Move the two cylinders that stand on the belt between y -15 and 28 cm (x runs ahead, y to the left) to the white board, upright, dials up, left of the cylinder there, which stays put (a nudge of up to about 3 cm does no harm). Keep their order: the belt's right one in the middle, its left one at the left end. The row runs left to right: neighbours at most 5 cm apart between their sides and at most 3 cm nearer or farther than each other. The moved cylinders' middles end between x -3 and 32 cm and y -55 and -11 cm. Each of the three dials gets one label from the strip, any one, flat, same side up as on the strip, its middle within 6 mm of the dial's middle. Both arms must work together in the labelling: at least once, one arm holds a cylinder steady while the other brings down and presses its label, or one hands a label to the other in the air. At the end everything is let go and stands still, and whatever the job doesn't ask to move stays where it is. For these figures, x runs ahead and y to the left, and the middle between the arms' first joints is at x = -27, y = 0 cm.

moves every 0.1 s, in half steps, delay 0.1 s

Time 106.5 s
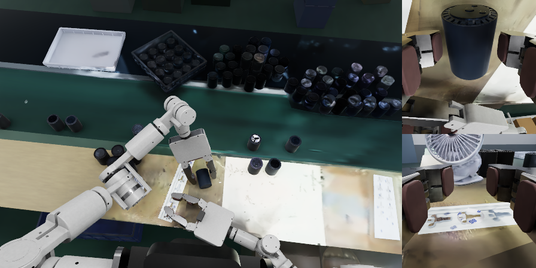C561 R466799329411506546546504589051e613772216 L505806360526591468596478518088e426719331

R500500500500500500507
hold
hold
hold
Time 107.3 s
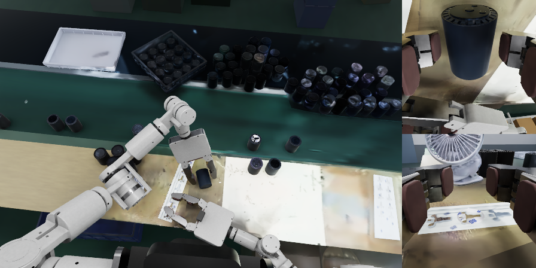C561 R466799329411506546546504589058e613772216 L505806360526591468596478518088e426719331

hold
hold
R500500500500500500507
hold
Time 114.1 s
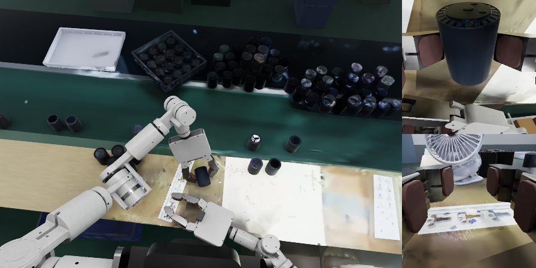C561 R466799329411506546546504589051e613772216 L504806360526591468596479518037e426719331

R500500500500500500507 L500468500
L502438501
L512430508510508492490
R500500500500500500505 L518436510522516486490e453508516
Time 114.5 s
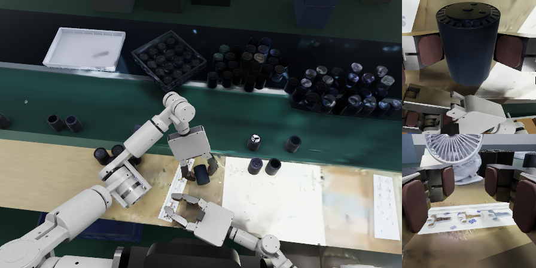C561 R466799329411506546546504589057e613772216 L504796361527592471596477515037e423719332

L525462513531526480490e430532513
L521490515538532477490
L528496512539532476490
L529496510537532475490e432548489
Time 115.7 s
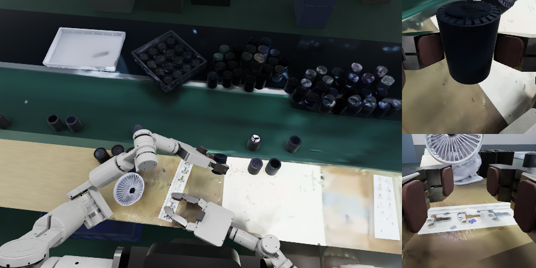C561 R466799329411506546546504589051e613772216 L526788369570571509550460423037e387746320

R500500500500500500507 L526518511536530476490
L527518514536530476490e465528463
L527520514536530476490
R500500500500500500505 L527516517536530476490
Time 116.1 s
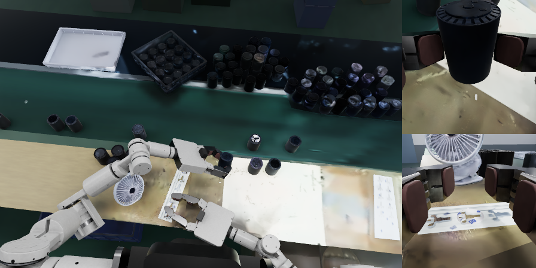C561 R466799329411506546546504589057e613772216 L533790372584553508522478405037e380752314

L523516516532528478490
L523512516529524479490
L521508515524520483490
L519506511517516485490
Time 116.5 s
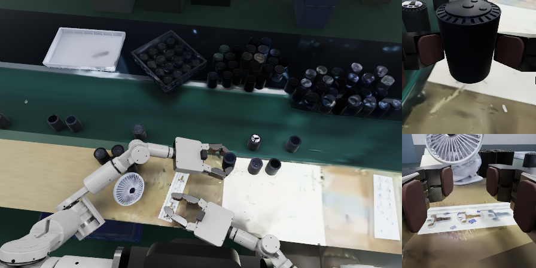C561 R466799329411506546546504589057e613772216 L537794374592539501501499400037e380752313

L510500507508508491490
L502500504
R500500500500500500506
hold
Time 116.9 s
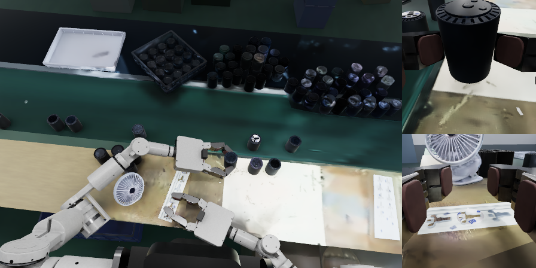C561 R466799329411506546546504589055e613772216 L539794375593536499498503400037e383752314

hold
R499498502502500501507
hold
hold
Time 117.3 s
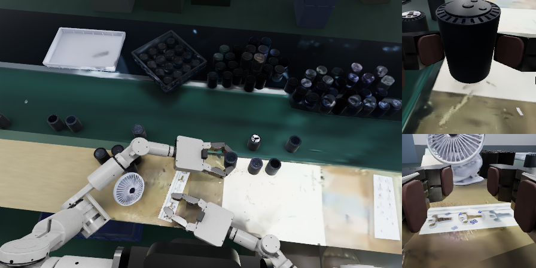C561 R466799328411506545546503589051e613772216 L539794375593536499498503400037e383752314

R500500500500500500505
hold
hold
hold
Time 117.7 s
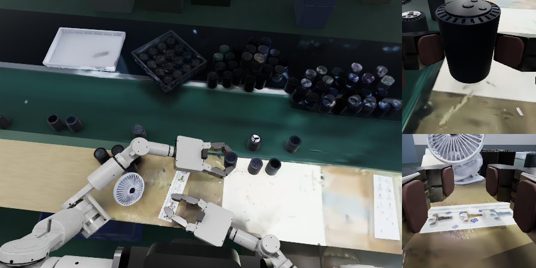C561 R466799328411506545546504589052e613772216 L539794375593536499498503400037e383752314

R500500500500500500505
hold
hold
R500500500500500500506
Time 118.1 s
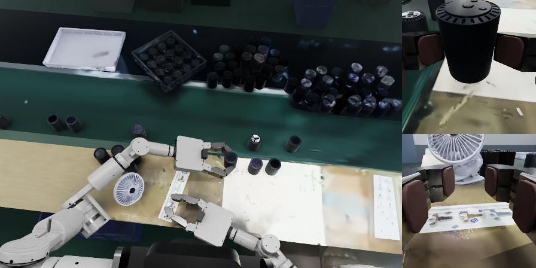C561 R466799328411506545546504589057e613772216 L539794375593536499498503400037e383752314

hold
hold
hold
hold
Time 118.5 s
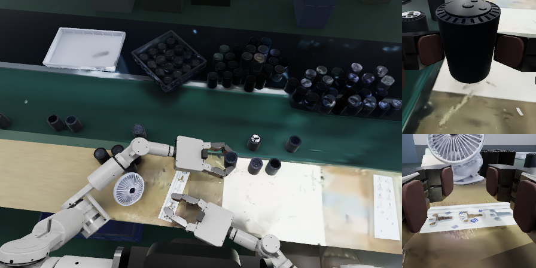C561 R466799328411506545546504589058e613772216 L539794375593536499498503400037e383752314

hold
hold
R500500500500500500506
hold
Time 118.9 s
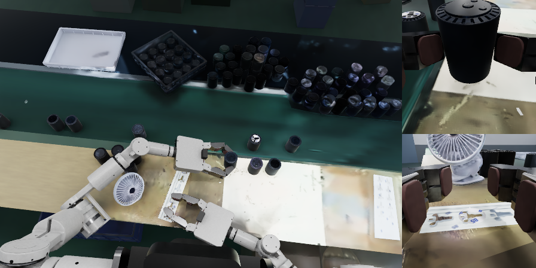C561 R466799328411506545546504589055e613772216 L539794375593536499498503400037e383752314

hold
R501500498500500500506
hold
hold
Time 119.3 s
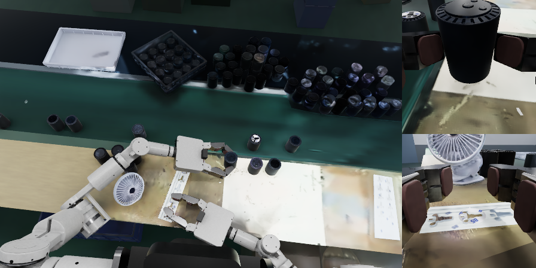C561 R466799328411506545546504589052e613772216 L539794375593536499498503400037e383752314

hold
hold
hold
hold
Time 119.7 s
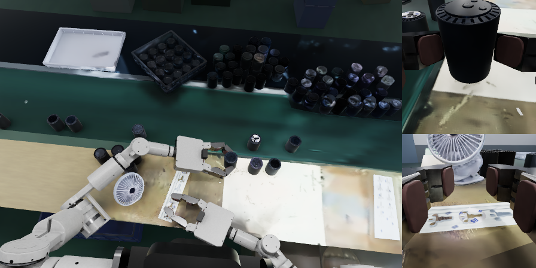C561 R466799329411506545546504589052e613772216 L539794375593536499498503400037e383752314

R500500500500500500506
hold
hold
R500500500500500500507
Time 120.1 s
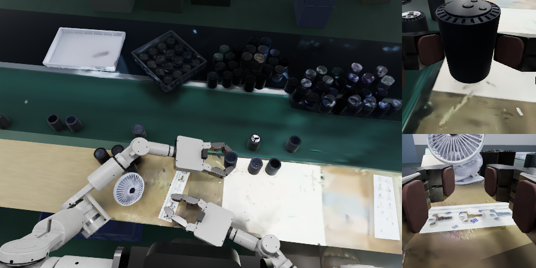C561 R466799329411506545546504589057e613772216 L539794375593536499498503400037e383752314

hold
hold
R500500500500500500505
hold
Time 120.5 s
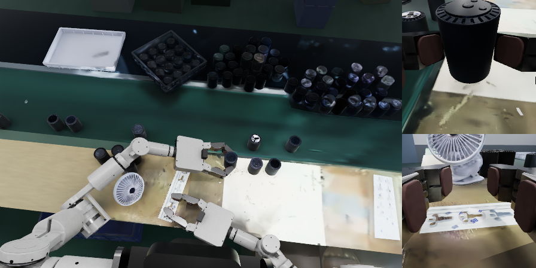C561 R466799329411506545546504589057e613772216 L539794375593536499498503400037e383752314

hold
hold
hold
hold
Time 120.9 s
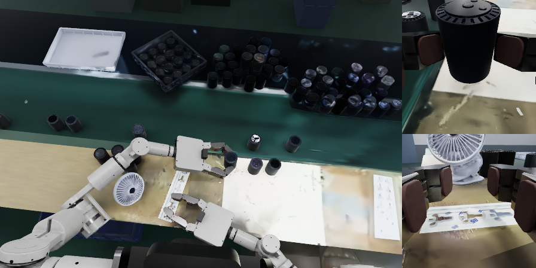C561 R466799329411506545546504589053e613772216 L539794375593536499498503400037e383752314

hold
R500500500500500500506
hold
hold
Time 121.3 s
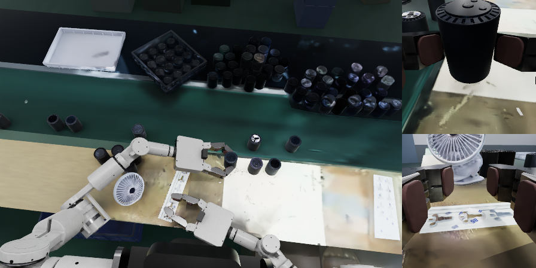C561 R466799329411506545546504589051e613772216 L539794375593536499498503400037e383752314

R500500500500500500507
hold
hold
R500500500500500500505
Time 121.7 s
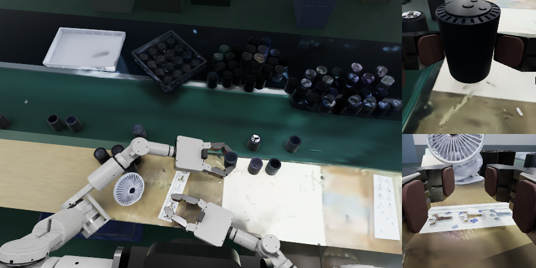C561 R466799329411506545546504589056e613772216 L539794375593536499498503400037e383752314

hold
hold
hold
R500500500500500500505
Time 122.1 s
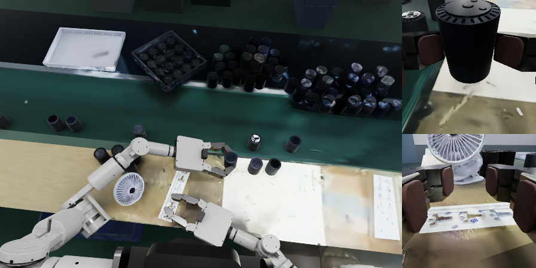C561 R466799329411506545546504589057e613772216 L539794375593536499498503400037e383752314

hold
hold
R500500500500500500507
hold
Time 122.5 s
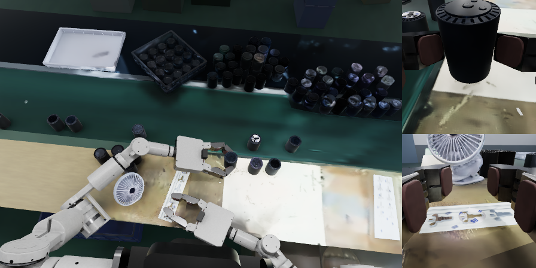C561 R466799329411506545546504589056e613772216 L539794375593536499498503400037e383752314

hold
R498500499500500500505
hold
hold
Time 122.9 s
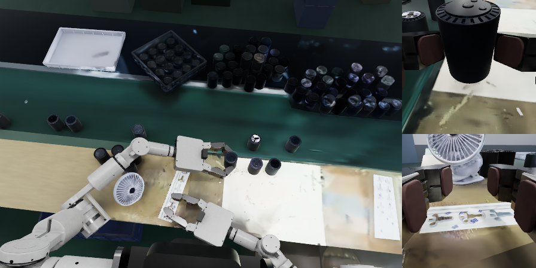C561 R466799328411506545546504589052e613772216 L539794375593536499498503400037e383752314

hold
hold
hold
hold
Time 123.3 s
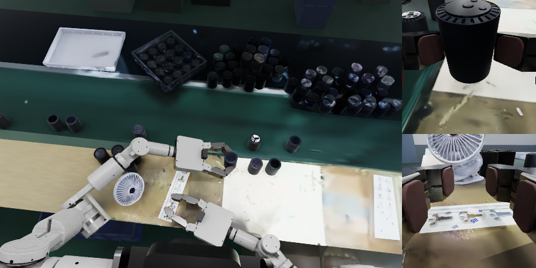C561 R466799328411506545546504589052e613772216 L539794375593536499498503400037e383752314

R501500503500500500506
hold
hold
R500500500500500500505
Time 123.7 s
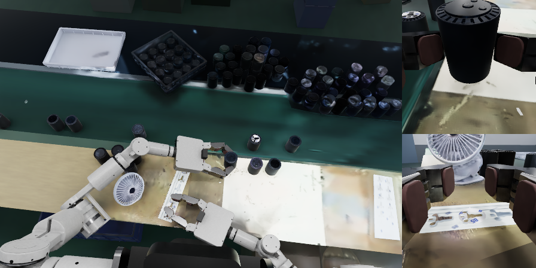C561 R466799328411506546546504589058e613772216 L539794375593536499498503400037e383752314

hold
hold
R500500500500500500506
hold
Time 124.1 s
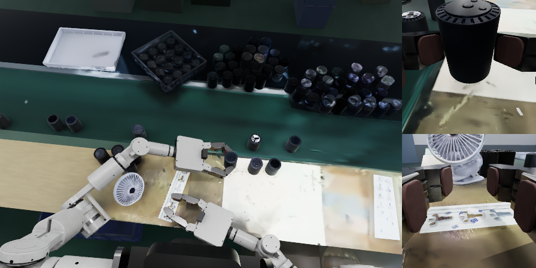C561 R466799328411506546546504589057e613772216 L539794375593536499498503400037e383752314

hold
hold
hold
hold
